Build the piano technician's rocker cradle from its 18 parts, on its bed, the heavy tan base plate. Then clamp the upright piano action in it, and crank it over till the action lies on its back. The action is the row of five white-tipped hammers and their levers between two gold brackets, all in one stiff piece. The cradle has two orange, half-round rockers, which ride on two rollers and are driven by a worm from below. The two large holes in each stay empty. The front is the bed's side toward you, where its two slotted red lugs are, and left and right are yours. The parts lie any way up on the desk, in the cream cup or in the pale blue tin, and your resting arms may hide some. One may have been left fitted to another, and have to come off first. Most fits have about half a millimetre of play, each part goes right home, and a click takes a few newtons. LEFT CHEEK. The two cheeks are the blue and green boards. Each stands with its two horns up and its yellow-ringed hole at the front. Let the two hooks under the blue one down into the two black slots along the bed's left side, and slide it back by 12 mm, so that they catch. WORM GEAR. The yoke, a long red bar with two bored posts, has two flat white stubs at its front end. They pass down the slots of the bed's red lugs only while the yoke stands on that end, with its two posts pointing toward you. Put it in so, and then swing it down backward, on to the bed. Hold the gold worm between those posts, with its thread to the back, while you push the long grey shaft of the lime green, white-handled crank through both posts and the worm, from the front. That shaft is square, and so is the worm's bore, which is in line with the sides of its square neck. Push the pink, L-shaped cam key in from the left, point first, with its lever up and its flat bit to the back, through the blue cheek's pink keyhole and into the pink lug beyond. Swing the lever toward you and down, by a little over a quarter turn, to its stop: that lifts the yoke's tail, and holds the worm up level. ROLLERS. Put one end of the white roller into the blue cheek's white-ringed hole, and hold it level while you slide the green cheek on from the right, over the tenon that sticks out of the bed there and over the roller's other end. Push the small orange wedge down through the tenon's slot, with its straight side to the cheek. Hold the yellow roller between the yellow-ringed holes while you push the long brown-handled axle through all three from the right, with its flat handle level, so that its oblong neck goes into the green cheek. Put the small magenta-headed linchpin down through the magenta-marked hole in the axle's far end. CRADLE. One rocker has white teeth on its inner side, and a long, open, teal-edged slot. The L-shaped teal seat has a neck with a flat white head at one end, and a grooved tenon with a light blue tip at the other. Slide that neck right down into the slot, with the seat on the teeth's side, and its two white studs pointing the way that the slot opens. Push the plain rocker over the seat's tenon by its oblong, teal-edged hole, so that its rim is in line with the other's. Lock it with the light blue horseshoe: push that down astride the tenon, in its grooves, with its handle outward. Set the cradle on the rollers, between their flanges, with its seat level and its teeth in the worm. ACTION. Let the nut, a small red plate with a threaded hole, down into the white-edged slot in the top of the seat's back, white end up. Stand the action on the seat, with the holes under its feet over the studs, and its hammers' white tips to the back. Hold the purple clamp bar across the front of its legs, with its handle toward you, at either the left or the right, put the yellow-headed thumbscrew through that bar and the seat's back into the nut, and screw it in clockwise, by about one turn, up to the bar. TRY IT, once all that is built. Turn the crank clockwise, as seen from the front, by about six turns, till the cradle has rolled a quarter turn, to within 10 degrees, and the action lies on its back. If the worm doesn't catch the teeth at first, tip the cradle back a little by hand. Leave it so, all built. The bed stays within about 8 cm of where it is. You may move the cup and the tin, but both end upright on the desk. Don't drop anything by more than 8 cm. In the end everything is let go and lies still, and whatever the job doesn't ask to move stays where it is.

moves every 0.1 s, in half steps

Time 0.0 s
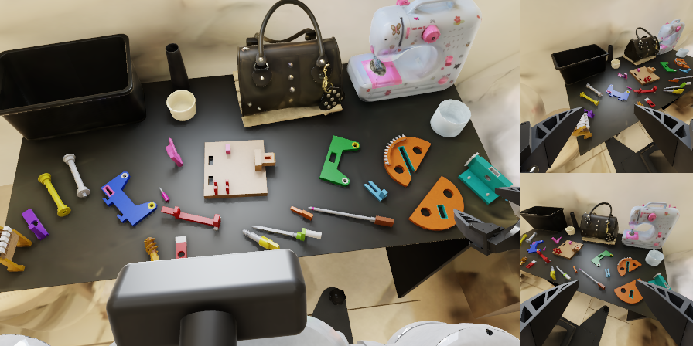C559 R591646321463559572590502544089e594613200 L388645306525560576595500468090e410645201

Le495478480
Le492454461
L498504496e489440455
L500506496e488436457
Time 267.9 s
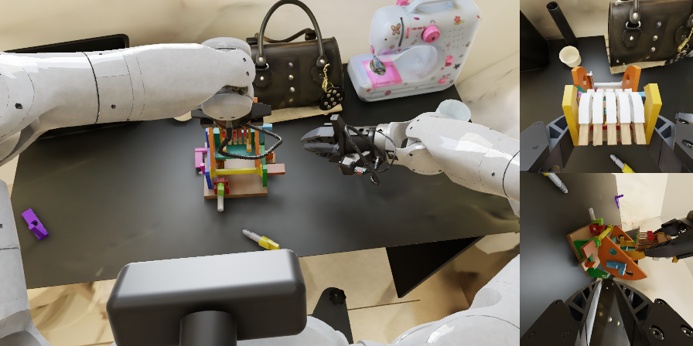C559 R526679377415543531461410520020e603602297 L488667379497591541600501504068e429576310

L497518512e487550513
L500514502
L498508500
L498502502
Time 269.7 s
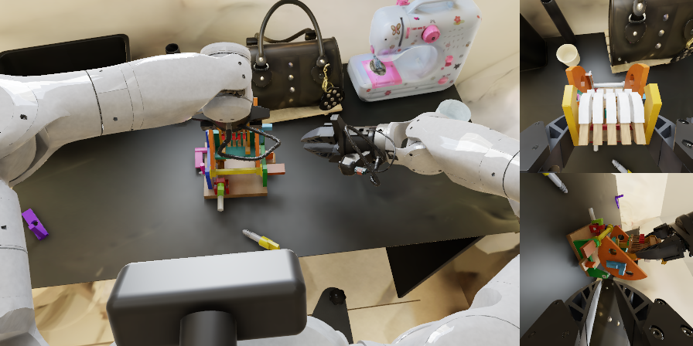C559 R526679377415543531461410520020e603602297 L488672380497592539600501504068e426587313

L500510498e492524502
L500510498e492528502
L500510496
L500510496
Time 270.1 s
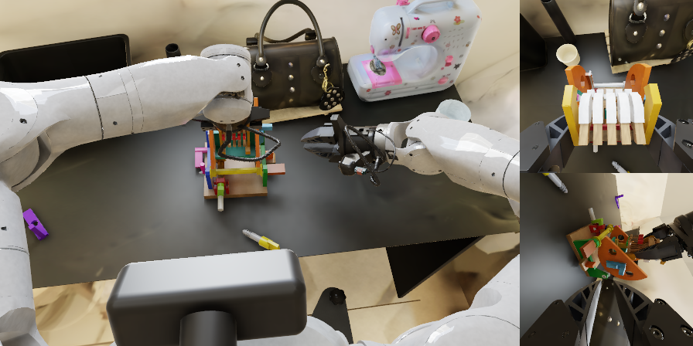C559 R526679377415543531461410520020e603602297 L488672380497592540600501504068e425590313

L500510496
L500508496
L500508496
L500508496
L500508496
L500508496
L500508496
L500508498
L500506498
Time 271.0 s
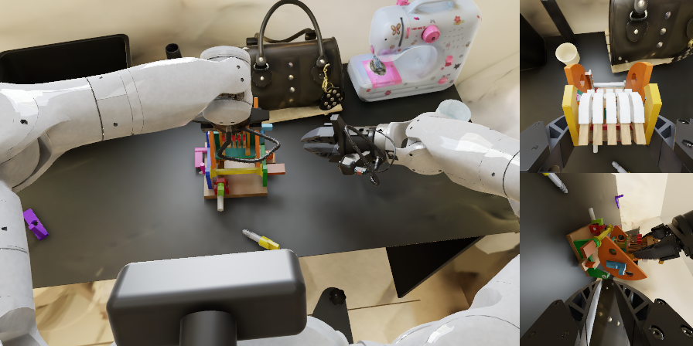C559 R526679377415543531461410520020e603602297 L488673380497592540600501504068e425591313

hold
hold
L500502498500500500514
L500502498500500500508
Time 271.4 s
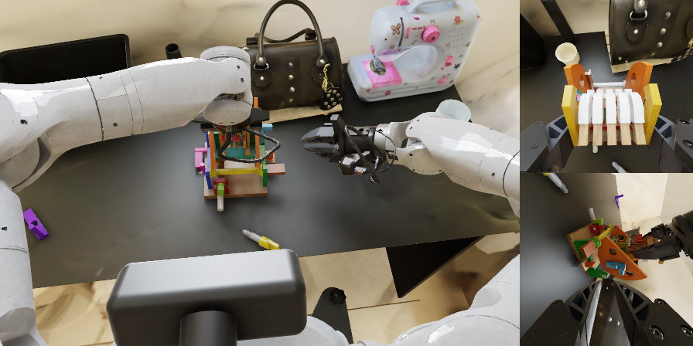C559 R526679377415543531461410520020e603602297 L488673380498592540600501504073e425591313

L500502498500500500506
hold
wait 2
L500492498
L500486496
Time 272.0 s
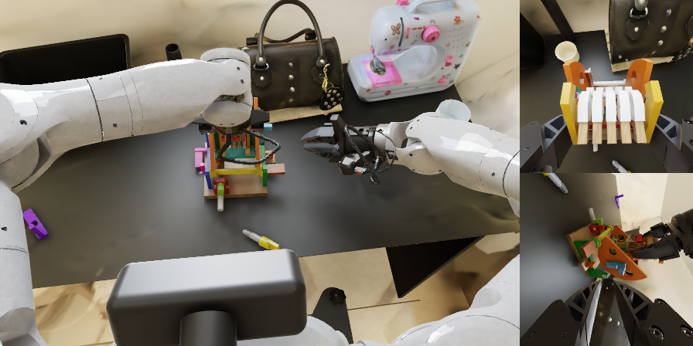C559 R526679377415543531461410520020e603602297 L488673379497592539600501504076e425590313

L501464488
L503444482
L499430478e479478489
L495426474502498500500e475478487
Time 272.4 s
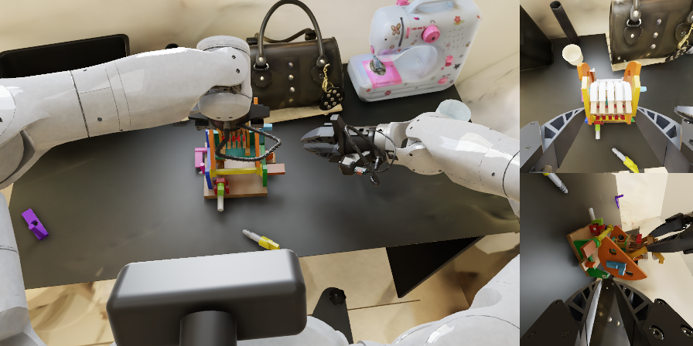C559 R526679377415543531461410520020e603602297 L487663374497592539600502505076e421587311

L468454466504492500493
L444480463506488502493
L408512459506484504489
L390530458508480506492
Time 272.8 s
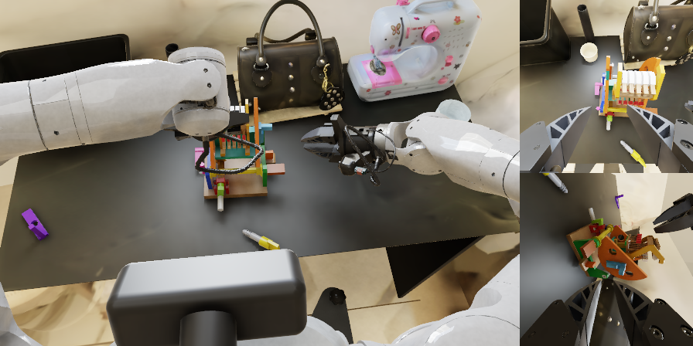C559 R526679377415543531461410520020e603602297 L474661366491590542599503515064e410585305

L378542453508478506490
L381542451508478506493e429494448
L381544451508478506490e435490444
L382538455510480507493
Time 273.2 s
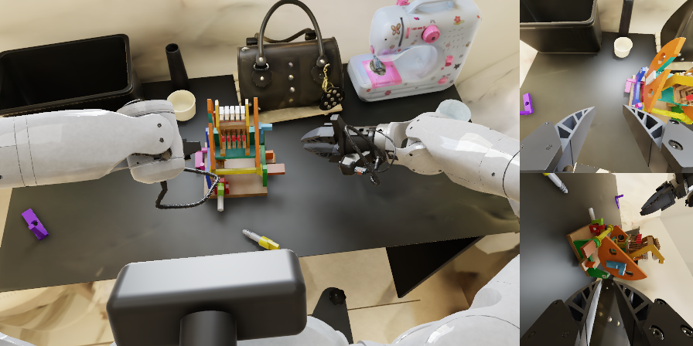C559 R526679377415543531461410520020e603602297 L450670357480587546595506531052e396585295

L382540453510478505490
L381542451510478505493
L381542449510478505490e446508427
L383544447510478505493e450510425
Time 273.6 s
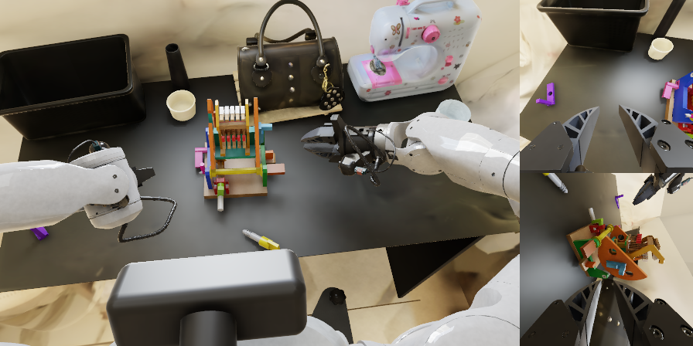C559 R526679377415543531461410520020e603602297 L425679347470582549589506545039e384589281

L383540451512480505490
L383542449512478503493
L383544447512478503495
L383546447512478503500
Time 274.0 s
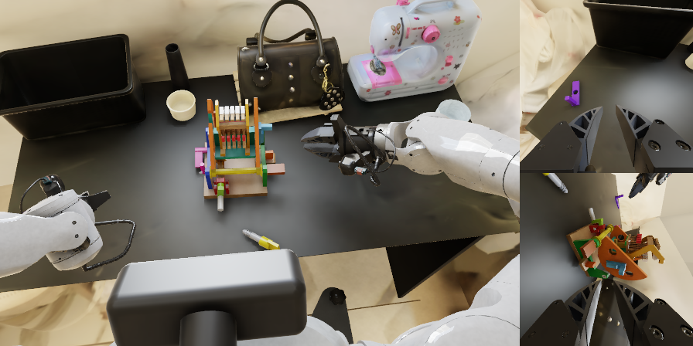C559 R526679377415543531461410520020e603602297 L402687338460575552582503558030e375595263

L387546447510478503500
L389544450510480503500
L416532461508484502500
L442524469504488502500
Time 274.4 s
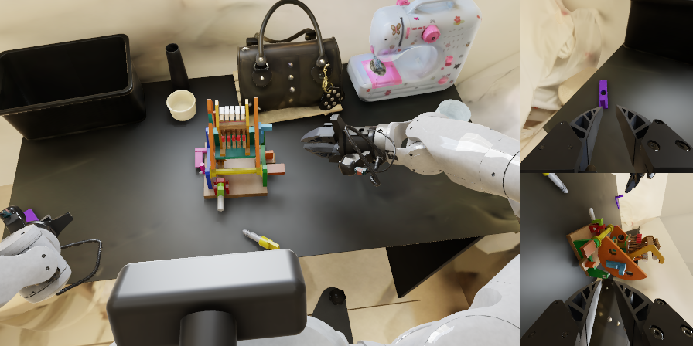C559 R526679377415543531461410520020e603602297 L383694330453571552574500567030e372600247

L474510491
L488504495
hold
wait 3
L496504506
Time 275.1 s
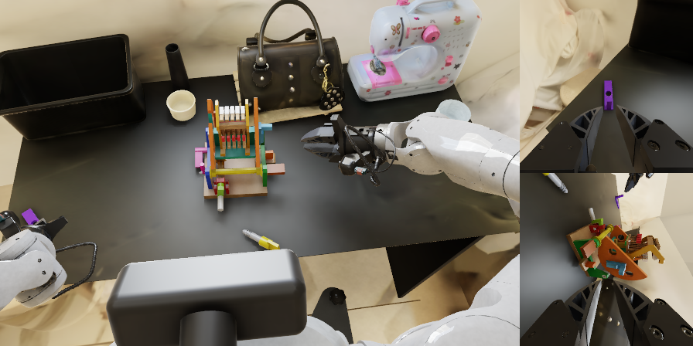C559 R526679377415543531461410520020e603602297 L381695329452571552573500568030e372601245

L494508508
L489516513
L487522515
L487520513
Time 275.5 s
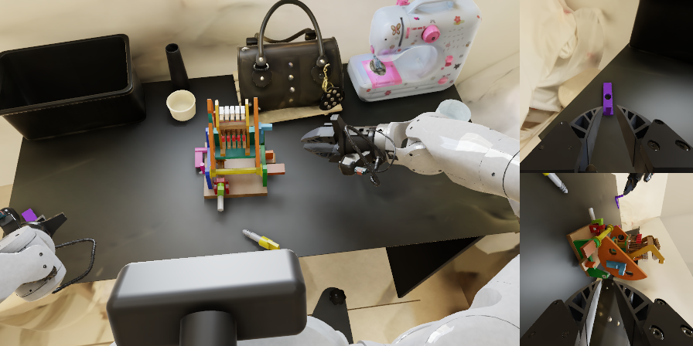C559 R526679377415543531461410520020e603602297 L378698332452571552573500568030e373600250

L489518509
L492512506
L496508504
L498506502
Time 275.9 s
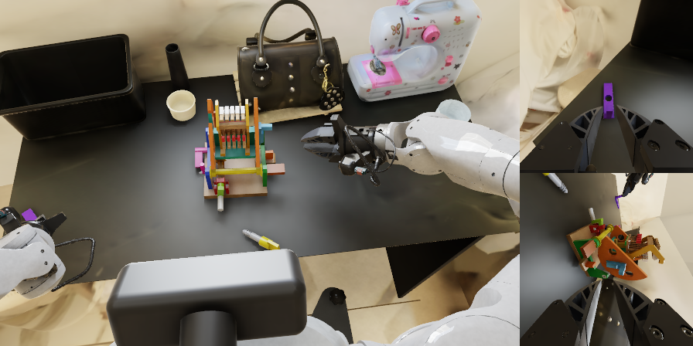C559 R526679377415543531461410520020e603602297 L377700333452571552573500568030e373600253

L500504502
L500502502500500500470
L500500500502500500470
L500500500502500500484
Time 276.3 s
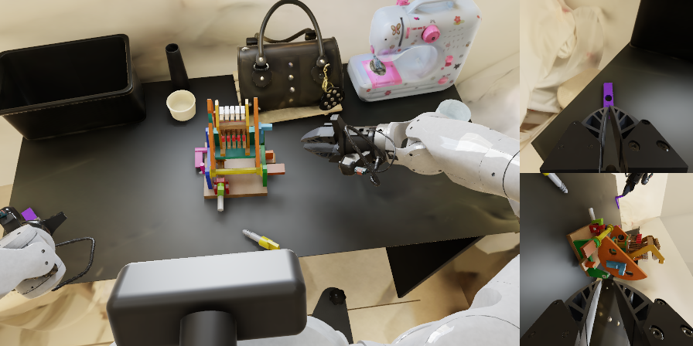C559 R526679377415543531461410520020e603602297 L377701334452570552573500568009e373600253

L500502498500500500491
L500500500500500500491
L500500500500500500491
L500494500
L500490500
L500474502
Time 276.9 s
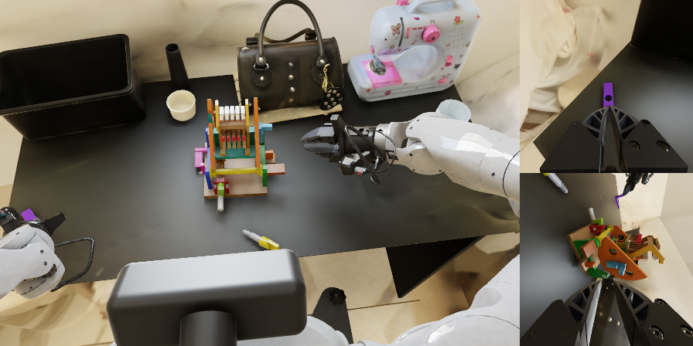C559 R526679377415543531461410520020e603602297 L377700333452571552574501568009e373600251

L500462502
L500462506
L500468506
L500482506
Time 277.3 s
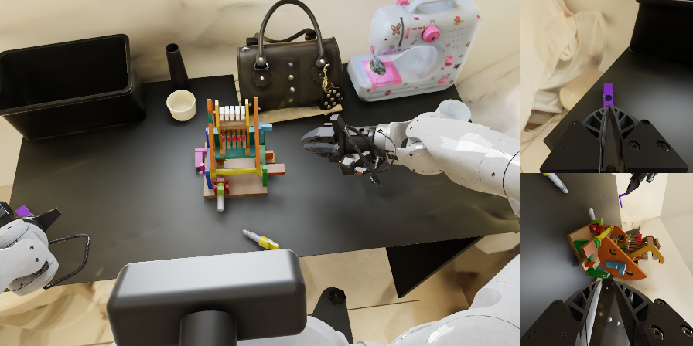C559 R526679377415543531461410520020e603602297 L377694333452571552574501568009e372601245

L500490506
L500496504
L500496504
L500496502
L500496502
L500496502
hold
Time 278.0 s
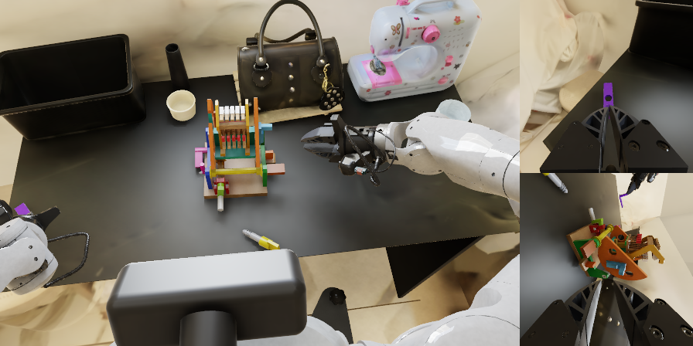C559 R526679377415543531461410520020e603602297 L377693333452570552573500568009e372601244

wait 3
L518498503498514504491
L538494504498526506491
L574490502497552512491
L602486502495574518491
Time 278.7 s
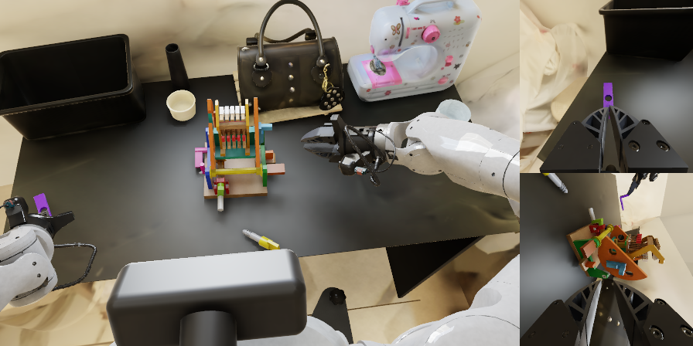C559 R526679377415543531461410520020e603602297 L388690336464568564590508542009e373603239

L617486493499580524491
L621482489504584528491
L625484483508584533491
L621484483516580535491
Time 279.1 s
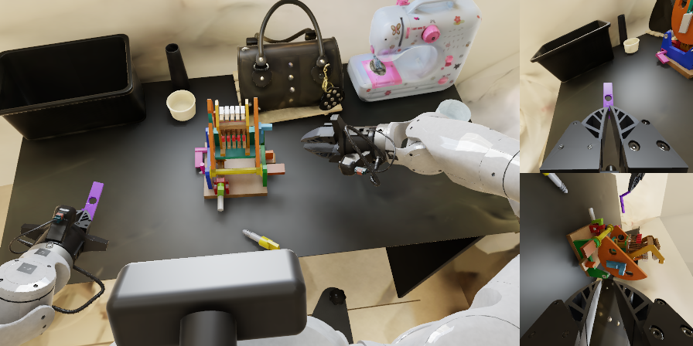C559 R526679377415543531461410520020e603602297 L414685336495557582593532483009e374605230

L625488485522580539491
L625488487526578540491
L631490493534574540491
L626494501540570542491
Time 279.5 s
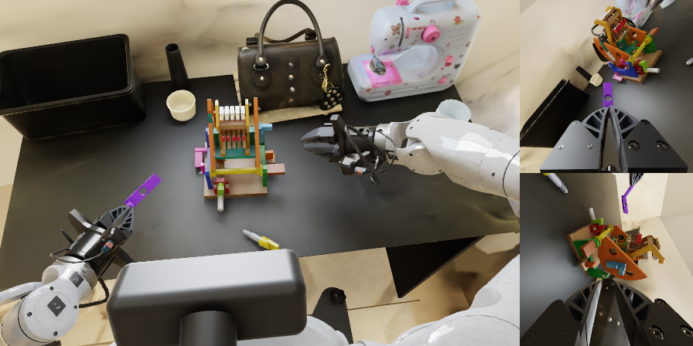C559 R526679377415543531461410520020e603602297 L440679336528539588558566453009e373603241

L632500511544566543491
L629498521550560541491
L633504530552556539491
L628506539554550535491e569526664
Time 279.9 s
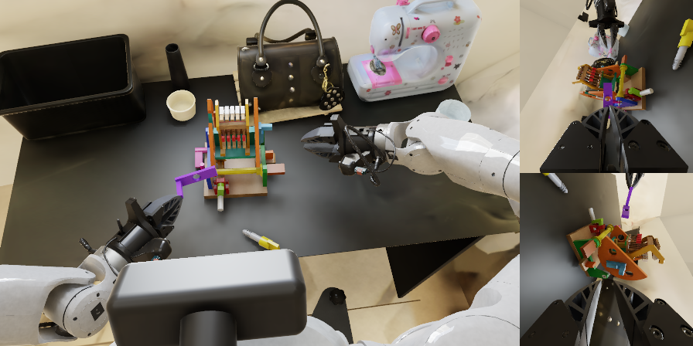C559 R526679377415543531461410520020e603602297 L465677343554518583517594469009e379605272

L608510544545540527491e571526628
L587514547537530522491
L550516545521516513491
L524520539508508504491
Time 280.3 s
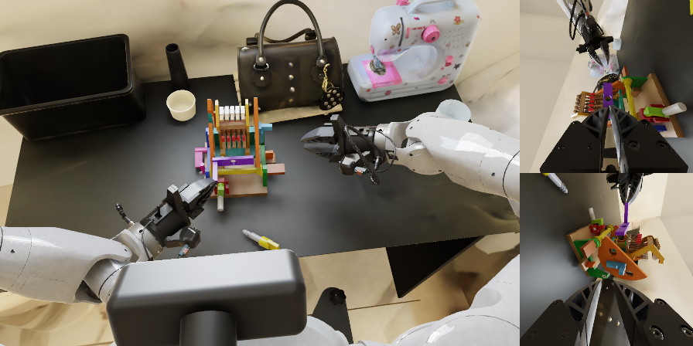C559 R526679377415543531461410520020e603602297 L479678351566508575501599489009e390609290

L506522536
L502520534
L501514524
L501512516
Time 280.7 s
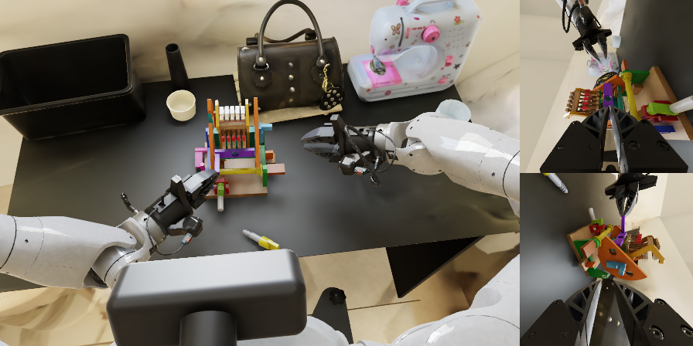C559 R526679377415543531461410520020e603602297 L479681359566507574500600491009e393611293

L500510508
L500506502
L500506498
L502506498
L502504498
L500504498
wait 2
R497500486490506503500 L500502504
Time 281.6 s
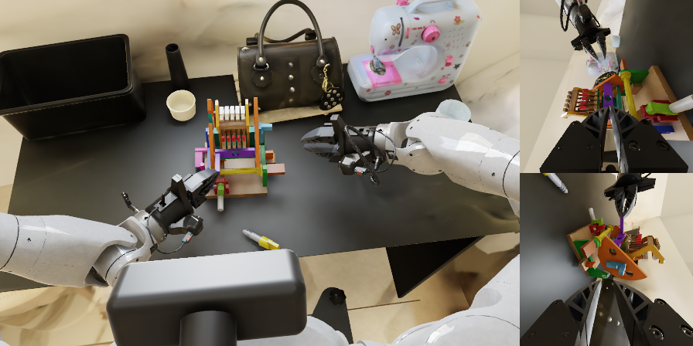C559 R526679376415543531462410522020e604602296 L479682359567507574500600490009e393612293

R494500472482514507500 L500502508
R487506439463526514500 L499502514
R485512413447534521500 L499502518
R480524393436540528505 L499504516
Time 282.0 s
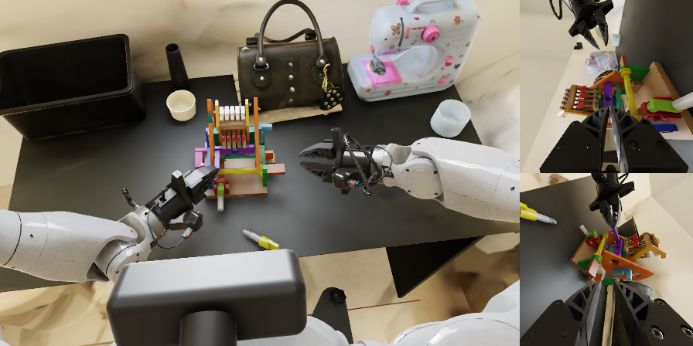C559 R524681364417543536481418555021e609602288 L479682362567508574500599490009e394612294

R478532389434544530505 L499504514
R479544385434542532500 L499504510
R478550389436542532500 L502502508
R480558393438542533500 L502502506
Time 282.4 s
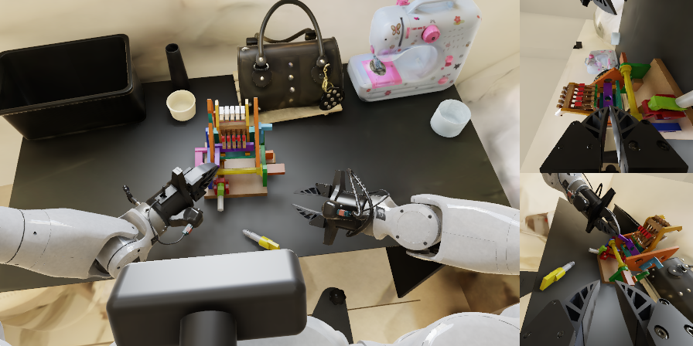C559 R520689343420542543521453586024e613605279 L479683364566508574500599490009e395612295

R480562395440540535500 L502502504
R483566403444536531500
R483566411450530527500
R486548437467520518500
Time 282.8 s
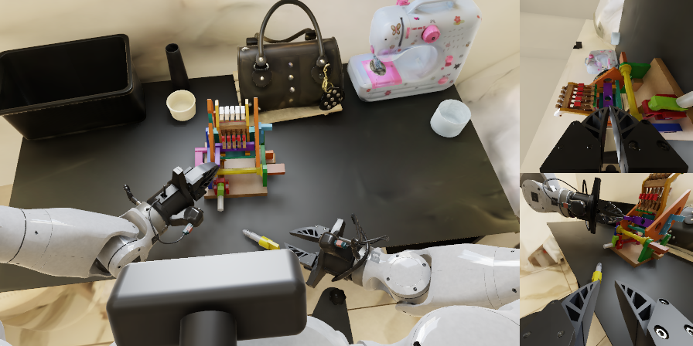C559 R517701325423542548550493587024e613610280 L479683364567508574500599490009e395613295

R490536457479512511500
R495518482490506505500
R498510492
hold
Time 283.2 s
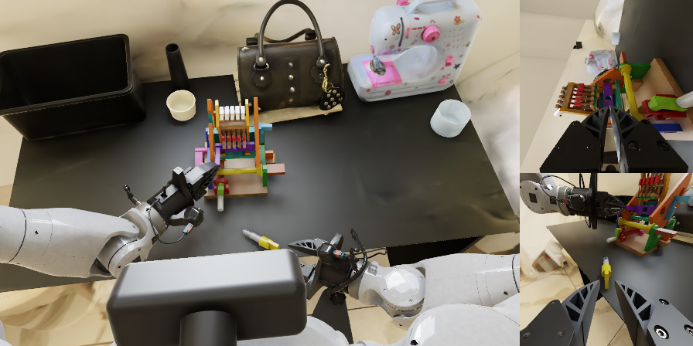C559 R516705321423542548553501585024e611612282 L479683364567508574500599490009e395613295

hold
hold
R494504504
R488506507
R477512513
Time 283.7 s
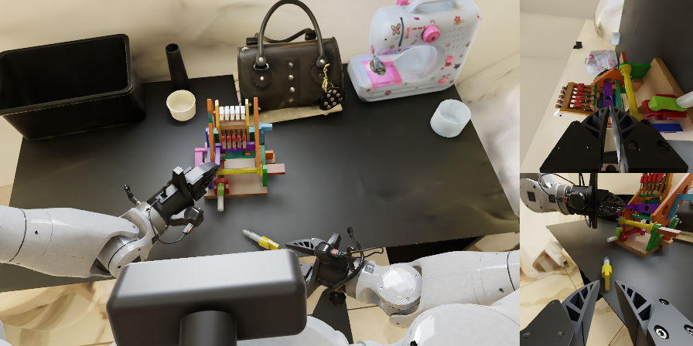C559 R515706322423543548553501585024e610613284 L479683364567508574500599490009e395613295

R471516518
R471512516
R475510515
R483508511
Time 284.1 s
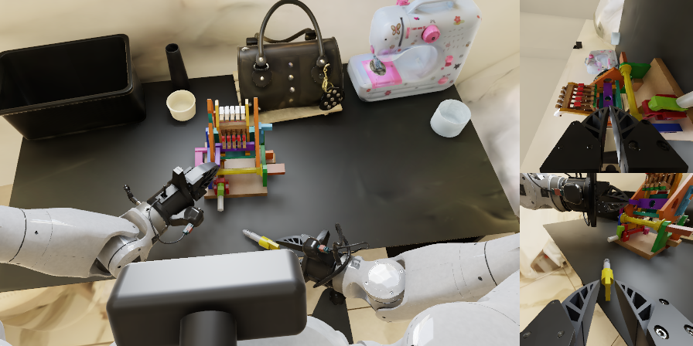C559 R510709325423543547553501585024e606616290 L479683364567508574500599490009e395613295

R490504507
R496502504
R498500504
R498500502502500500476
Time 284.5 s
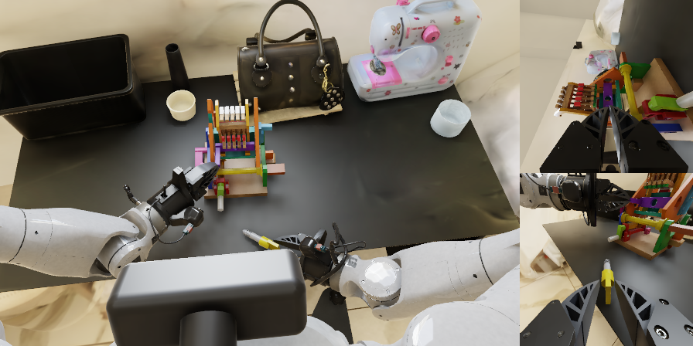C559 R509709326423543547553501585018e605617291 L479683364567508574500599490009e395613295

R498500502502500500476
R500500502502500502489
R500500502500500502494
R500500500500500500494
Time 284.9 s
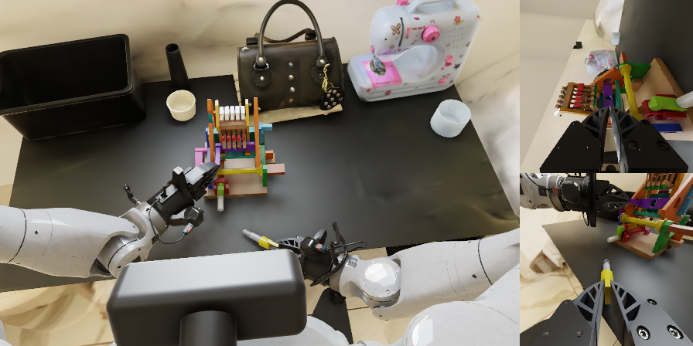C559 R509709326423542548553501585007e605617291 L479683364567508574500599490009e395613295

R498500500500500500494
R500494500
R500488500
R500474500
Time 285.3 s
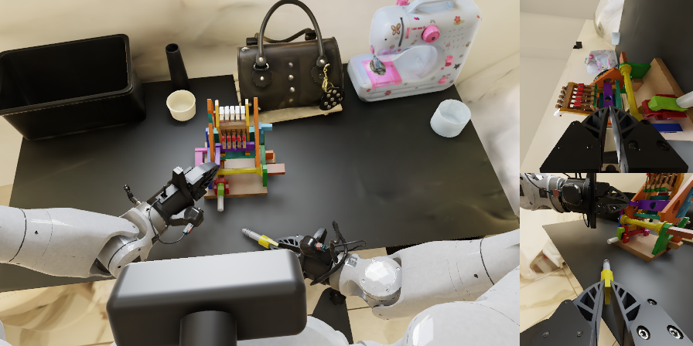C559 R509708326423542548553501585007e606616290 L479683364567508574500599490009e395613295

R500466498
R500468500
R500474500
R500486498
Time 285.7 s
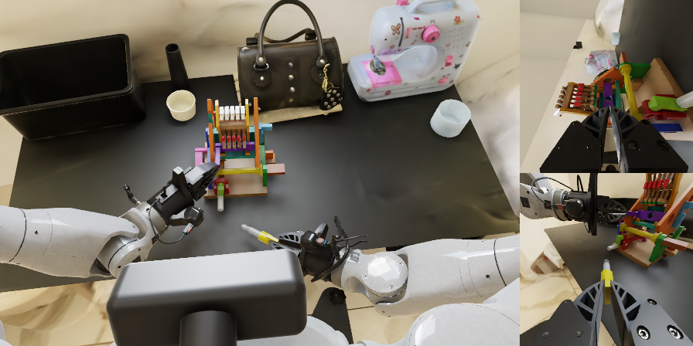C559 R508702326423542548553501585007e608613287 L479683364567508574500599490009e395613295

R500494498
hold
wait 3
R496486506496510502494
R489474515494518506494
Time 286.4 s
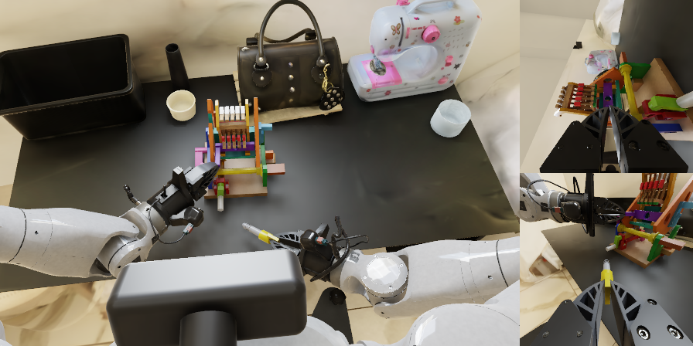C559 R508700327425543550557503582007e608613287 L479683364567508574500599490009e395613295

R470448534487538515494
R459432550481556521494
R441426551480566531494
R437432556482572537494
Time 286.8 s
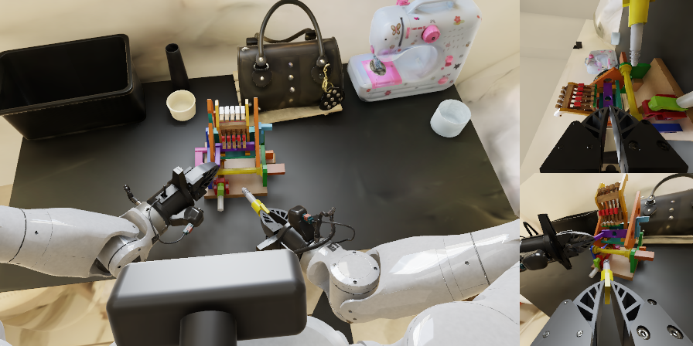C559 R502688339448540575585524547007e602618294 L479683364567508574500599490009e395613295

R431450556486570543494
R429462558491568546494
R441486551496554536494
R449494545500538528494e424588496
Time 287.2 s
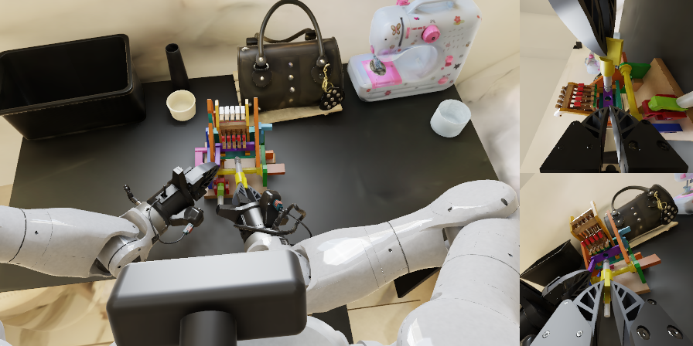C559 R492682349473534590587548508007e583632306 L479683364567508574500599490009e395613295

R472502532499522516494e465568474
R491504520498510508494
R497502510
R500500504e498510492
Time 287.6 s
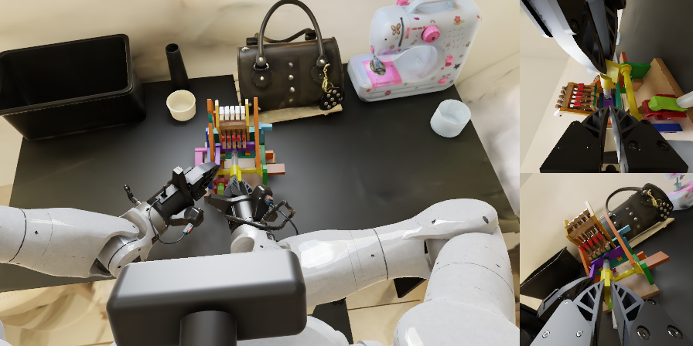C559 R488682354479533592584555499007e579641302 L479683364567508574500599490009e395613295

Re500510492
hold
hold
hold
R500500504
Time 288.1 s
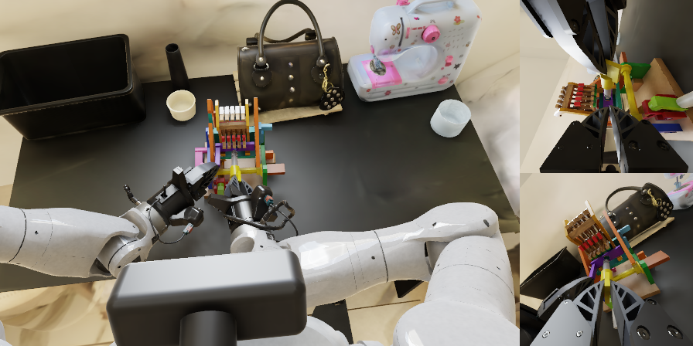C559 R488682354479533592584555499007e579642301 L479683364567508574500599490009e395613295

R500500506
R502502506e503522478
R502502508e505526474
R503506510
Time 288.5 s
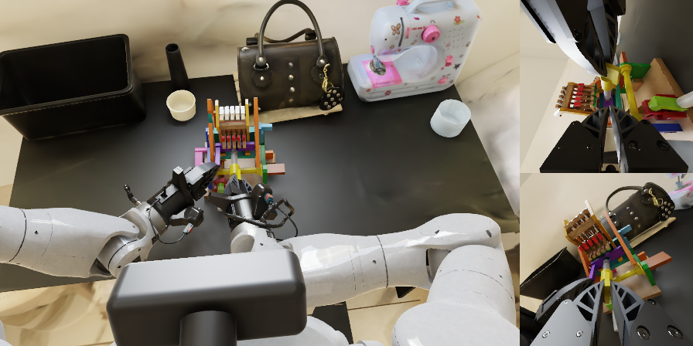C559 R488683355479533592584555499007e580645298 L479683364567508574500599490009e395613295

R501502512
R499502512
R499500516e499514488
R499500518e499516486
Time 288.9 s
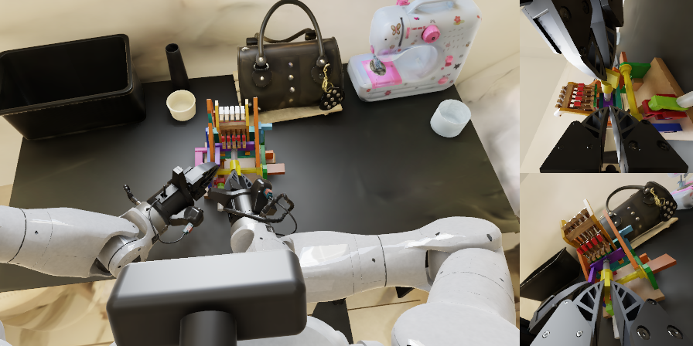C559 R488683358479533592584555500007e580645297 L479683365566508574500599490009e395613295

R501502516
R503502518
R505502522
R507498522
